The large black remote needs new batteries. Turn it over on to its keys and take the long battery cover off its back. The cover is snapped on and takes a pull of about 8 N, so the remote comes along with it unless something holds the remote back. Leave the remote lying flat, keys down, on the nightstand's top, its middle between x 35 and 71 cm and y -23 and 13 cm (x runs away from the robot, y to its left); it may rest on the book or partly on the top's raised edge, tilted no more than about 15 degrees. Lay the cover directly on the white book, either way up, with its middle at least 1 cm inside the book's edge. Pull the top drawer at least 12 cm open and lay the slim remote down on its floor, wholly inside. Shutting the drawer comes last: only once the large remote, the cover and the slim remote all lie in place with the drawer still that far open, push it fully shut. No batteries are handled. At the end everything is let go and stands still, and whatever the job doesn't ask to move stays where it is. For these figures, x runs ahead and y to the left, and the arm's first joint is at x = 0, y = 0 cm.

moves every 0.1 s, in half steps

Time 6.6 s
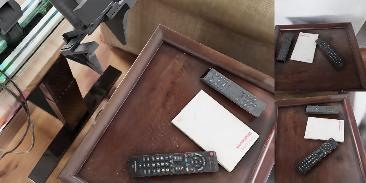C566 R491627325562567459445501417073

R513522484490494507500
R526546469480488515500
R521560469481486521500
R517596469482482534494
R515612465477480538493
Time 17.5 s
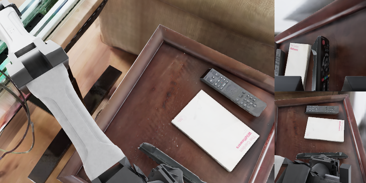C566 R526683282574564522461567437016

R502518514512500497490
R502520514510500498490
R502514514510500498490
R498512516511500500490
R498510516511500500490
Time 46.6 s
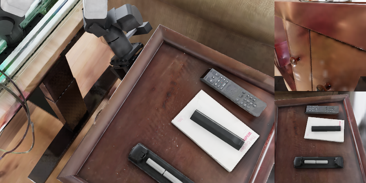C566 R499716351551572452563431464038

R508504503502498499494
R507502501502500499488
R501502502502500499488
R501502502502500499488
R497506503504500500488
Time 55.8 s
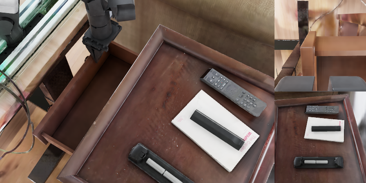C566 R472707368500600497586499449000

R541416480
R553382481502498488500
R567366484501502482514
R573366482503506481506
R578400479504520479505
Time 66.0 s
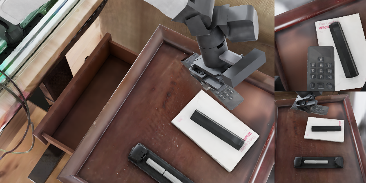C566 R548678337536585462420508440042

R420456480497544488490
R426456480499542487490
R423456479498544486490
R423458479498544486490
R426460480496542486490
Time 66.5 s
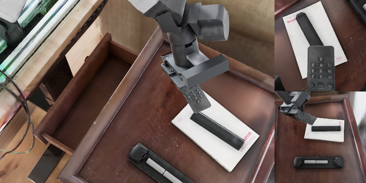C566 R531678336527586456409508460042

R424464481496542486490
R420466482496544486490
R425468482497542488490
R424468481494544487490
R419470483495544489490
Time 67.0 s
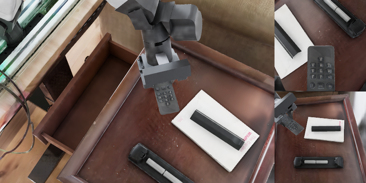C566 R516677335518585451402510482042

R419474485496542491490
R419476483495542489490
R414478483497544488490
R417478486496540491490
R419478485496542491490
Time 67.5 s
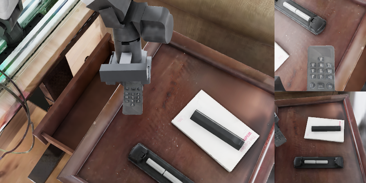C566 R500676334507586449401510503042

R417480486495542489490
R419484485496540491490
R416484486496540491490
R414486487496542491490
R417488490495540493490
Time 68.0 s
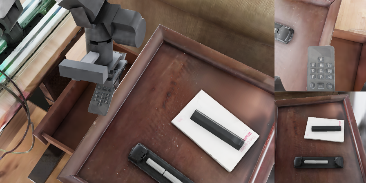C566 R484676334497586450404512526042

R418496487495540493490
R418506487494540492490
R421510489495536493490
R446532491496526495490
R470554491493518494490
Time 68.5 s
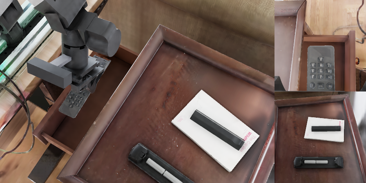C566 R470680332489586451412515546042

R480552494494512496490
R475566498499510503490
R481570495498508505490
R483562496498506505490
R480556500498506505490
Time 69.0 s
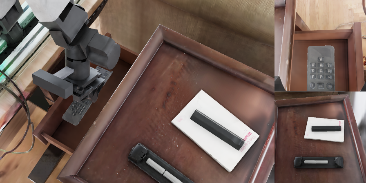C566 R469693332489586451414516548042

R483546496497504503490
R485542496497504503490
R481530497498504505490
R483526496497504503490
R485522496497504503490
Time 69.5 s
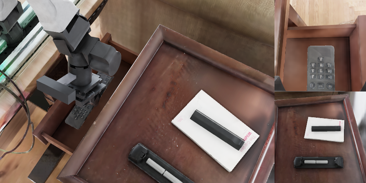C566 R470700332489586451414517548042

R485522496497504503490
R483520496497504503490
R485520496497504503490
R483520496497504503490
R483518496497504503490
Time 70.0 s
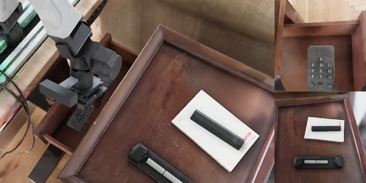C566 R470704332489586451414517548042

R483510496497504503490
R483506496497504503490
R485502496497504503490
R485502496497504503490
R485500496497504503490
R485500496
R488500497
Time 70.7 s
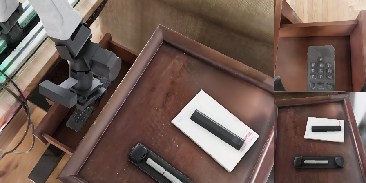C566 R469706332488586451414516549042

R490500498
R495498498
hold
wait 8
R511506495
R518514490
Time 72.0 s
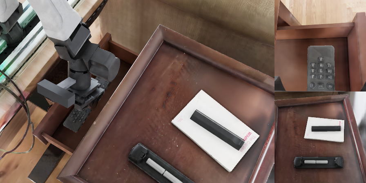C566 R467706331486586450415515550042

R523524488
R529530485
R530534485
R530536485
R523540488
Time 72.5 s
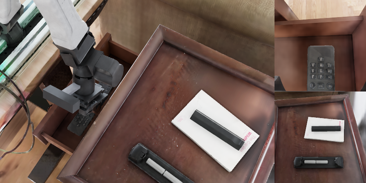C566 R469712330486586450415515550042

R518540490
R518530490
R518526492
R520524491
R520524491
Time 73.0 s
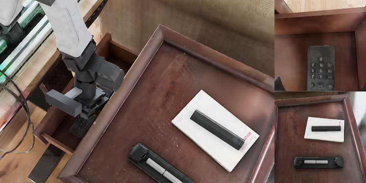C566 R469718330486586450415514550042

R518518492
R518518492
R520518491
R518522492
R517520493
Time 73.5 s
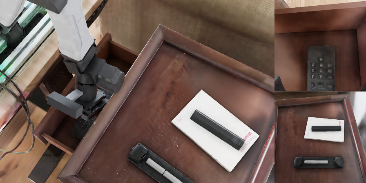C566 R469720330486586450415515550042

R517516493
R518510492
R520508491
R520506491
R518506492
